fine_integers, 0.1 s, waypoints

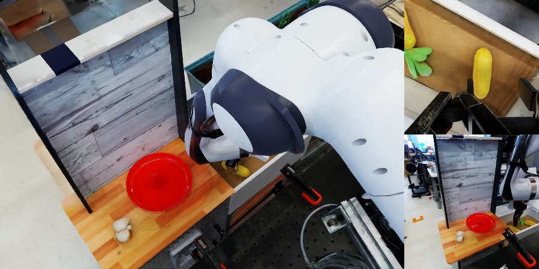R 524 -132 109, -3 -8 -100, -50 86 -5, 58. Camera 154 282 1038, 45 -34 -83, -61 -80 0
52369,-13224,10909,8006,-29814,1064,5796

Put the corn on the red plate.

53862,-13823,8467,8401,-30004,1192,5804
